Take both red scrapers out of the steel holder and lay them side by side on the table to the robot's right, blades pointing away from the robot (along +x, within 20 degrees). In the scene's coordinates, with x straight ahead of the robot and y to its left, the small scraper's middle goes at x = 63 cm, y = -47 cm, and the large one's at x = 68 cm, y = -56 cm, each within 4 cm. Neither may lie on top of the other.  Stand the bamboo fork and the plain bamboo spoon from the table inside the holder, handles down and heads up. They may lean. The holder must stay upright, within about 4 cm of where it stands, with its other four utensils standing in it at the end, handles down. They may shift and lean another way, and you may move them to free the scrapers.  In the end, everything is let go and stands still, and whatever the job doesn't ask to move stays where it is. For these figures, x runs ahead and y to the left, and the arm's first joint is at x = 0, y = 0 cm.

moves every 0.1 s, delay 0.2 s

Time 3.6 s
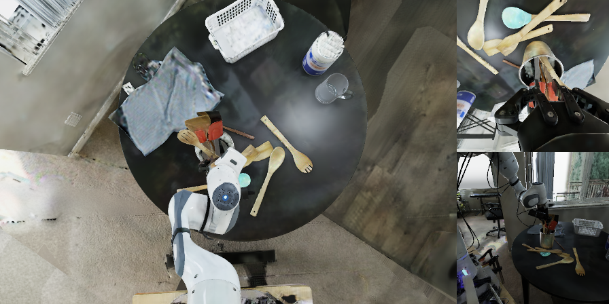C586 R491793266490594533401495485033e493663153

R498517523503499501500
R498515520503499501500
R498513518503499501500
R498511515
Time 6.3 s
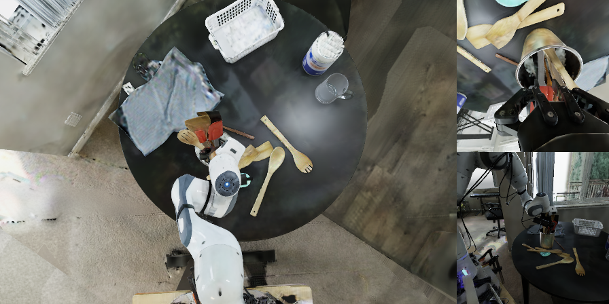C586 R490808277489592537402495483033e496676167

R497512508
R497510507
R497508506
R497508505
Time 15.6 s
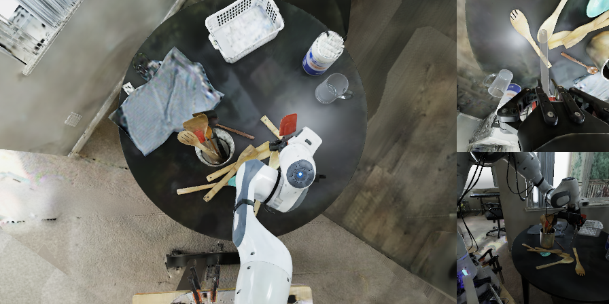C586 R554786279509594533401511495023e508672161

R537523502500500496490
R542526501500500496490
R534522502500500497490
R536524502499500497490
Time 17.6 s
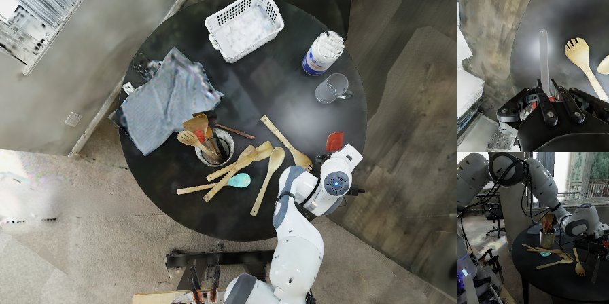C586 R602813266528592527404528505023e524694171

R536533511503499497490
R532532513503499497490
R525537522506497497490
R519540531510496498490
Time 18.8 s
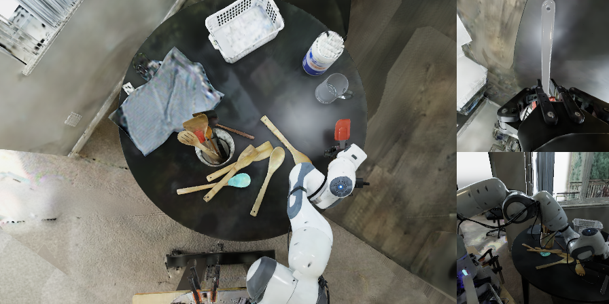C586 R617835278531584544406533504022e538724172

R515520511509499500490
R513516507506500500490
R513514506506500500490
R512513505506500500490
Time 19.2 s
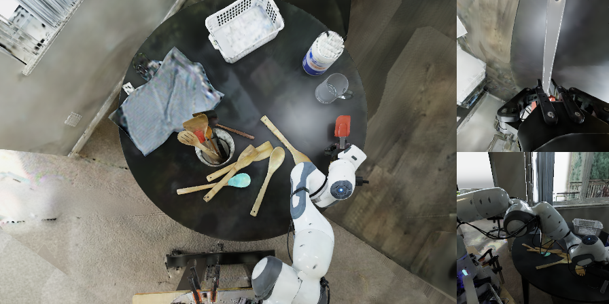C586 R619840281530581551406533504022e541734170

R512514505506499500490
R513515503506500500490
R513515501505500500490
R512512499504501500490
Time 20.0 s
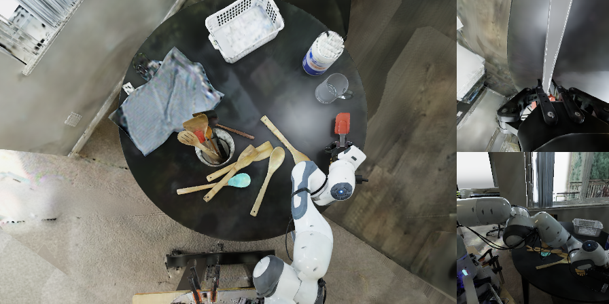C586 R620843284529578556406532504022e542744168

R508506497501501500506
R507503498
R503501500
R500499501
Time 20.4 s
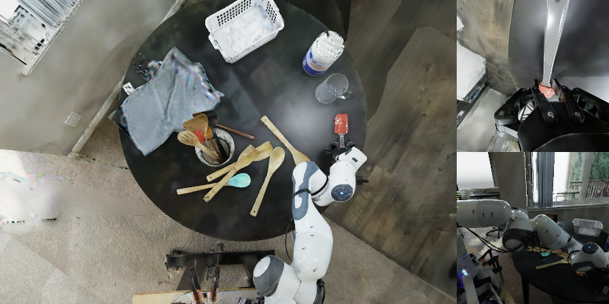C586 R622845284530577556406533506035e542747167

R498499501
R498499501
hold
hold
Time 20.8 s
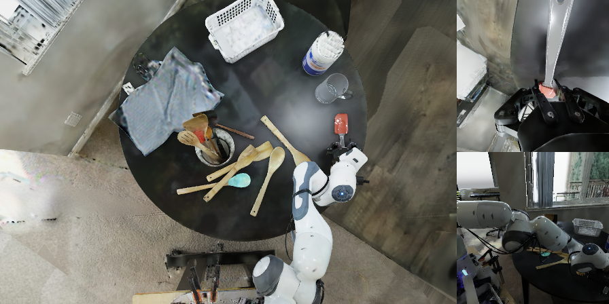C586 R623845284531576557406533506035e542748167

hold
hold
hold
hold
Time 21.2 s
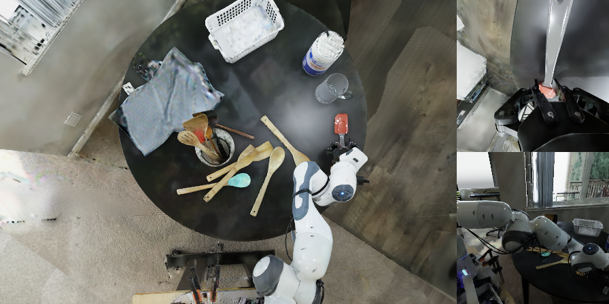C586 R623845284530577557406533506035e542748167

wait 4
R497488494
R494477490
R486460484
R479448477499499501500
R463443473498497502500
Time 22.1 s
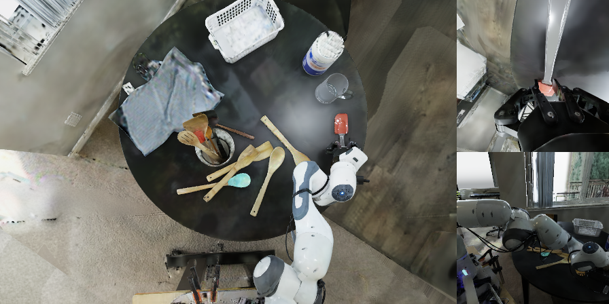C586 R622842284530576557406533506035e543744167

R447442471497496503500
R435456472496495503500
R427472471495494504500
R430480473496494503500
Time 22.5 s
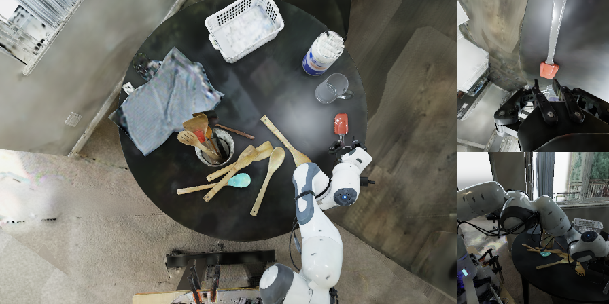C586 R618824284530575559406535504035e545723167

R448484478498496502500
R454480482498497501500
R455477486499497501500
R451473489499496501500
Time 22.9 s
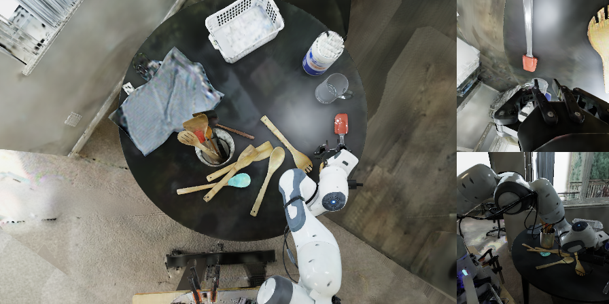C586 R601819280525578558405532496035e542706165

R458476491
R457475492500497500500
R456474492500497500500
R452473492500497500500
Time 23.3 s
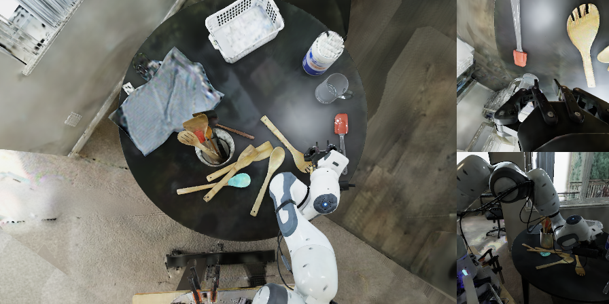C586 R590814278521579557406532491035e538698164

R460476493
R460475492500498501500
R459474492500498500500
R455473491500497500500
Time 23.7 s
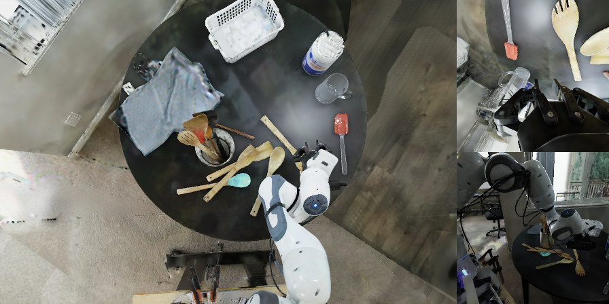C586 R578808278518580557406531486035e533690163

R462477492
R461475492500498501500
R460474492500498501500
R455473492500497501500
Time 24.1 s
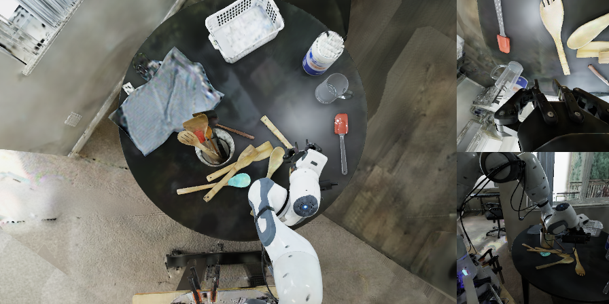C586 R568803278516581557407531482035e528684162

R461477493
R458476493499497501500
R457476492499497501500
R453474492499497501500
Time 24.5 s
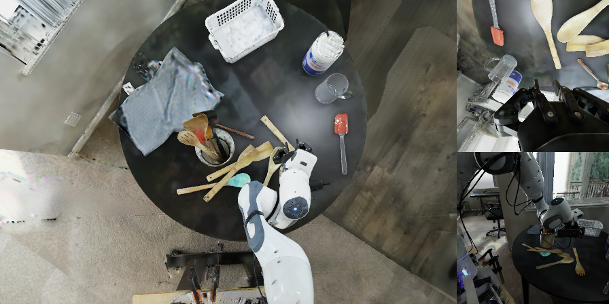C586 R557797278514581558408532478035e523678160

R461477492
R460477492498498501500
R459478491498497501500
R455477492498497501500
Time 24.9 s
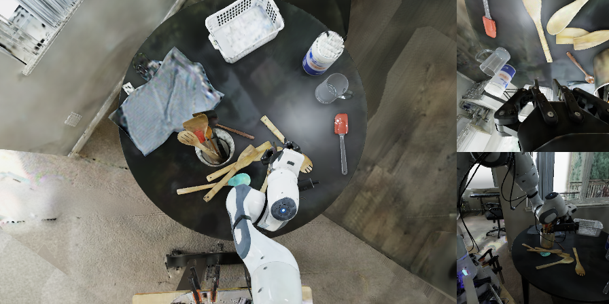C586 R546791278511581558409531473035e517673158

R463480492
R460482492499498501500
R458483492499498501500
R453483493499497501500
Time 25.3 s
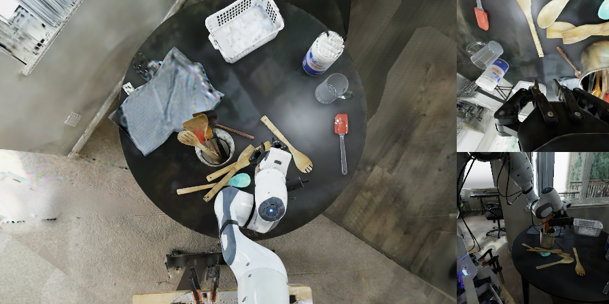C586 R535786277508582557410531469035e511668156

R461485493
R459486493499498501510
R458487493499498501510
R453488494499497501508
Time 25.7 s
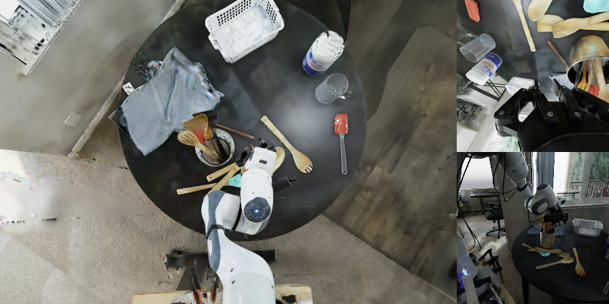C586 R523783277506583556411530465036e505665154

R461489494
R459491494499498501508
R458493494499498501508
R452494495499497501508
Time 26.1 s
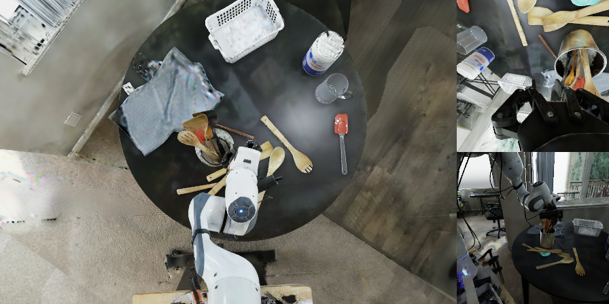C586 R511781277503583555413529461045e499663152

R459494496
R458495496499498501509
R457495495499498501509
R453496496499497501507
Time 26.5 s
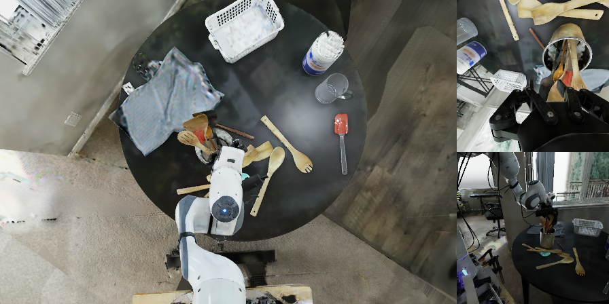C586 R499780277501584554414529458054e494663152

R460496496500497501500
R459496497500497500508
R458496497499497500508
R453496498499496500508
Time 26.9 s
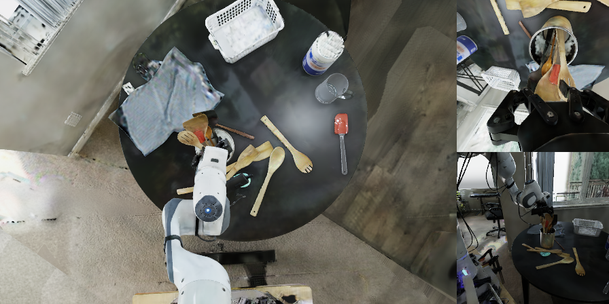C586 R486780277499584554415527455062e488662151

R460496499500497500500
R461502505500497500505
R465508510500497500505
R467513514
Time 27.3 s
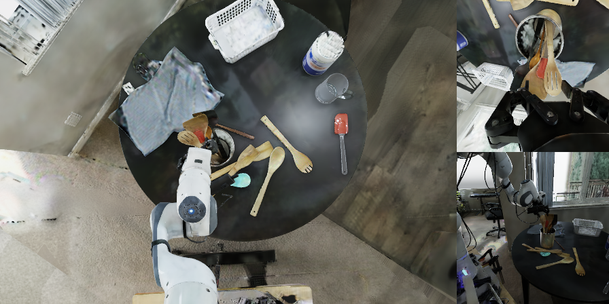C586 R475781275497585553416527452071e483663151

R476519519
R484522521
R490522521
R493519521
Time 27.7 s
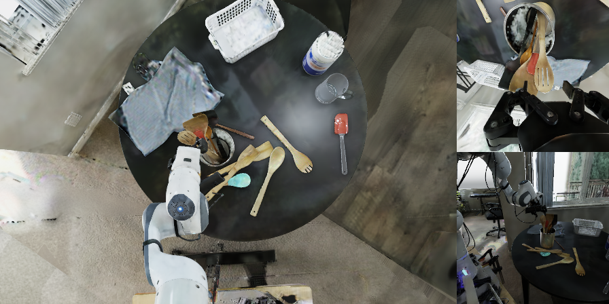C586 R467783276496586552417526450076e480664153

R493513518
R493510517
R493509516
R493509516
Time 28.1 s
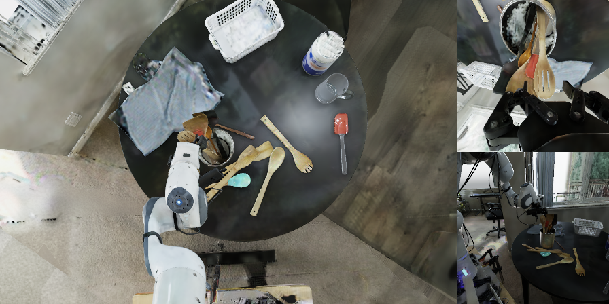C586 R467788279497586551417526450076e479668157

R493510516
R493511516
R493508514
R493506513503499501500
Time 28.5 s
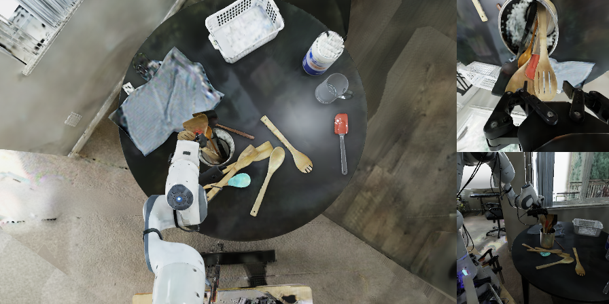C586 R467790280497586550417526450076e478669158

R492503512503499501500
R492502511503499501500
R491501510503499501500
R491502509503499501500
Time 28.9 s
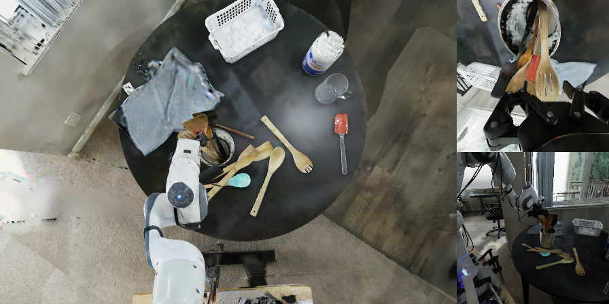C586 R467792282497586550417526450076e478671160

R492502508
R495503505
R498502503
hold
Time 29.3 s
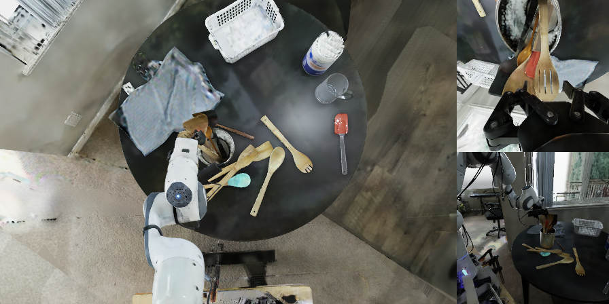C586 R465792283496585552418527450076e478672161

hold
R500498499
R500498499
R500499498
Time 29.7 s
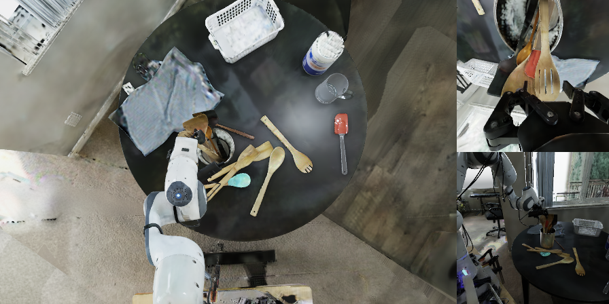C586 R465793284496585553418527450076e478673162

R500499498
R500499498
R500499498
R500499498
R500499498
R500499498
R500499498
R500499498
R500499498
R500499498
R500499498
R499500499499500500494
R498501499499500500494
R498501499499500500460
R499501500499500500460
R499501500499500500460
R500501500499500500460
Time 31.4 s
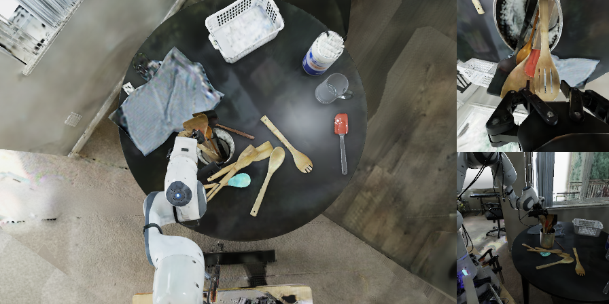C586 R464793284496585553418527450062e478673162

R500501500499500500460
R500501500499500500460
R500501500499500500460
hold
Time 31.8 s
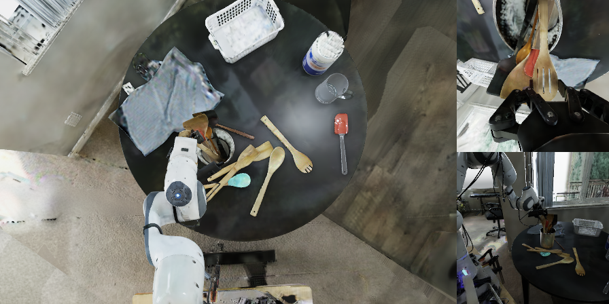C586 R464792284496585553418527450054e478673162

hold
hold
hold
R502489498501500502490
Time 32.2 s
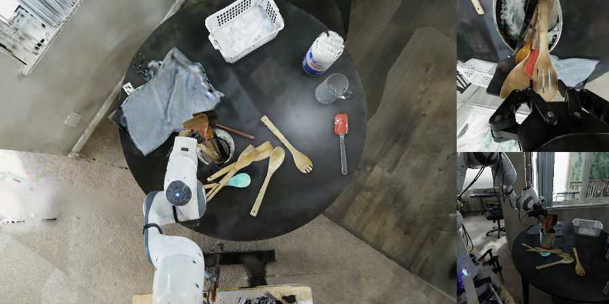C586 R464793284496585552418527450054e478673162

R504478497503500504490
R516468501502502509490
R528462504501504512490
R541469509499506514490
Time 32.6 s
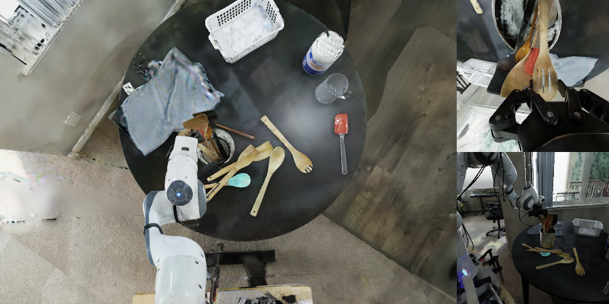C586 R464790285494585553416524451054e481672161

R547479513496507514490
R535490512497506511490
R530497517496506512490
R528501522495507514490
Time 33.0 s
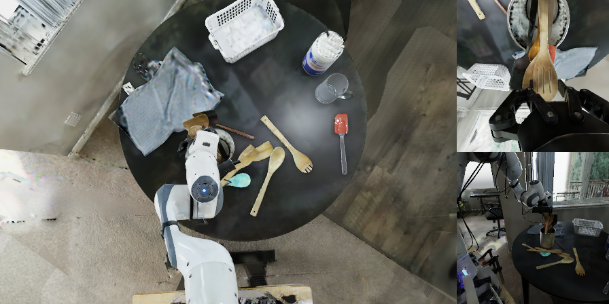C586 R476782287486585551411511456054e496668159

R521504522497505512490
R524512527496506511490
R523521529494506510490
R518526529493506508490
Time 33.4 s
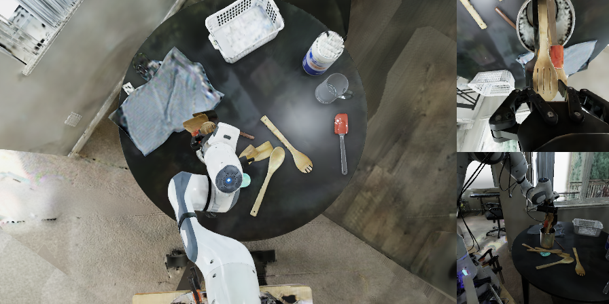C586 R485780290480586547407499462054e504670159

R514528528494505507490
R509523523497504505490
R504516518499503503490
R501510514500503502515
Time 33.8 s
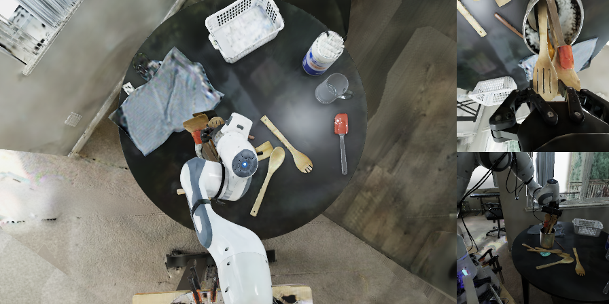C586 R490785294476588541406490466054e508675164

R500506512501503501515
R500505510501502501515
R501505509501502501509
R501506508
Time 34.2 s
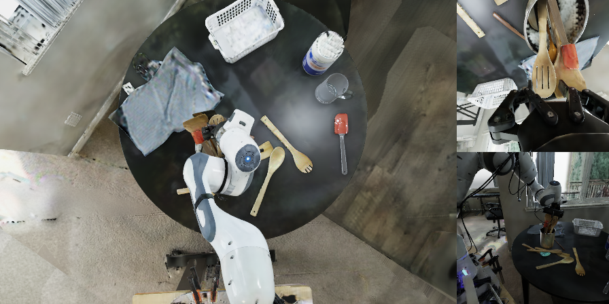C586 R491787296475588540406488467064e509678166

R501506506
R501504504
R501501502
hold
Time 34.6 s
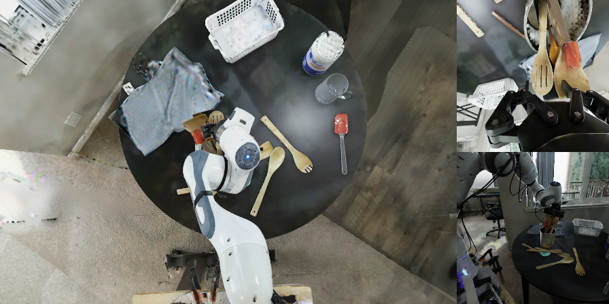C586 R491788298474588541406487469069e508679167

R501498500
hold
R503496490
R506494480
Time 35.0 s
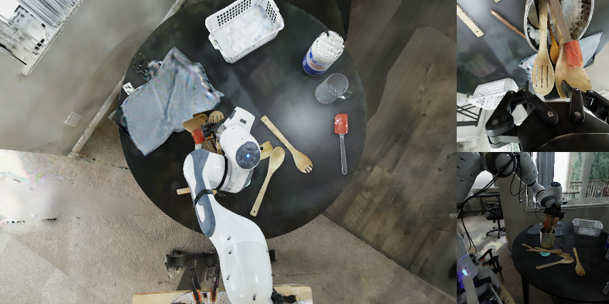C586 R491788298474588541406487469069e508680168

R501499466500498497491
R495503452499496494491
R492502456498496495494
R485505454498494493487
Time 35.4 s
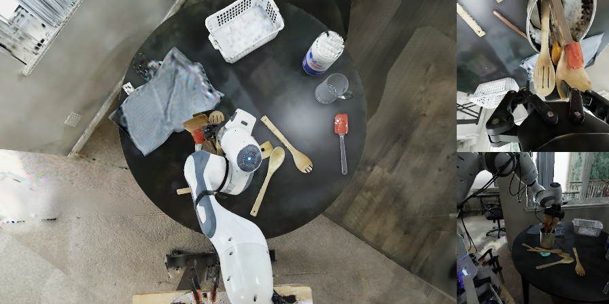C586 R492789297475587542406488468063e508679167

R483508456498493492487
R482510457498493491488
R488507465498494492500
R492506468499495492490
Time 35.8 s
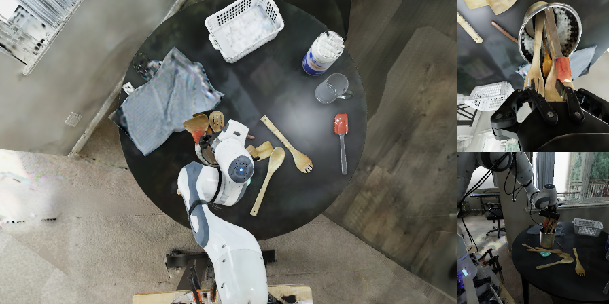C586 R487792288477589540407492464048e506675164

R495504471499496492490
R496503472499496493491
R495502473499497494500
R496501476499497494500
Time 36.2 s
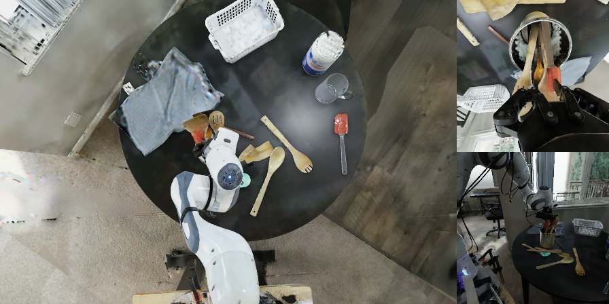C586 R483796282479590538409496459037e503673163

R498500478499498495495
R498500479499498495495
R498499479499499495500
R497500479499499495500
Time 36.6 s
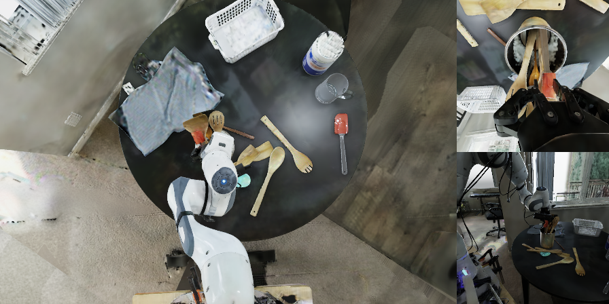C586 R481797279481591537410499456036e501672163

R497498481499499496500
R498497483499500497500
R501496485
R502495486
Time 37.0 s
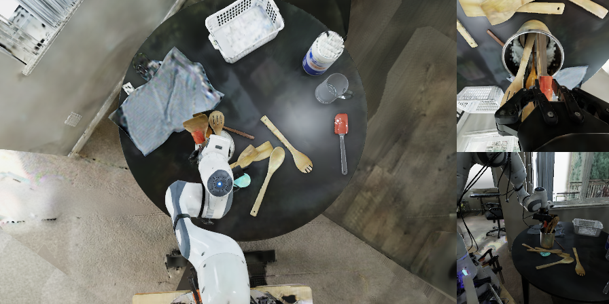C586 R480799277483591537411501454032e500672162

R502495487
R502495487
R501496488
R501497491
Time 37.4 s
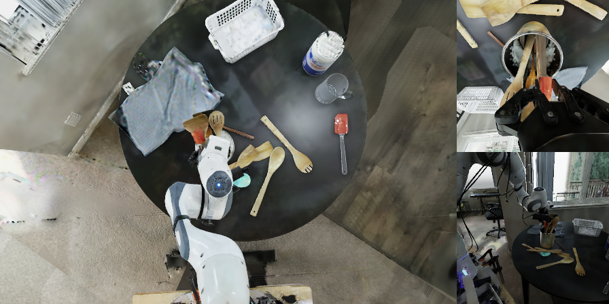C586 R480799276484592536411502454032e499671162

R501498495
hold
hold
R500501502
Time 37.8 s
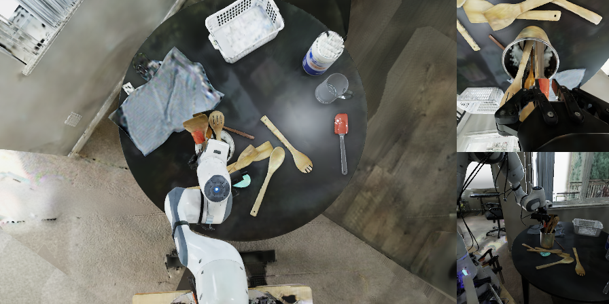C586 R480797273485592536411503455032e499669160

R500501503
R499501503
R499501503
R499501503
R499501503
R499501503
R499501503
R499501503
R499501503
R499501503
R499502502
R499502502
R499502501
hold
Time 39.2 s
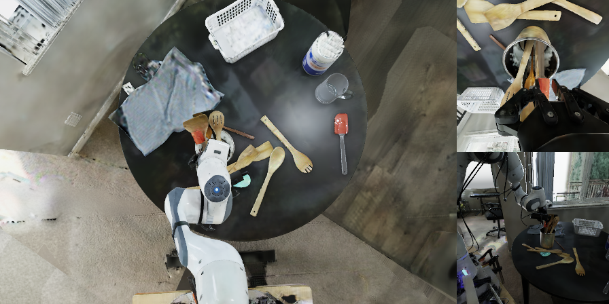C586 R480797273485592536411503455032e499669159

hold
hold
hold
hold
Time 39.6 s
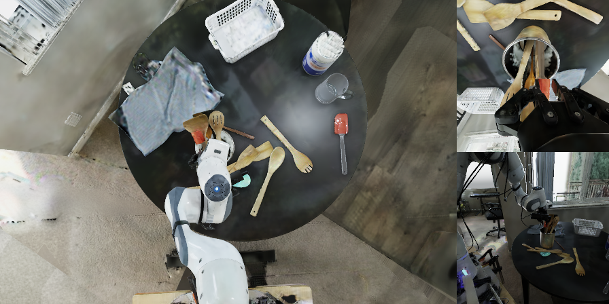C586 R480798273485592536411503455032e499670160

R499510502499499501500
R498521504
R497529506
R497531508
R498525508
R498520509
R499515509501499500500
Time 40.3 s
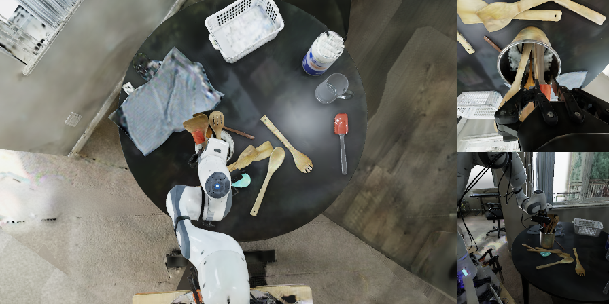C586 R479805274484592535411501455032e500674164

R500512508
R501510507
R501509506
R501509506
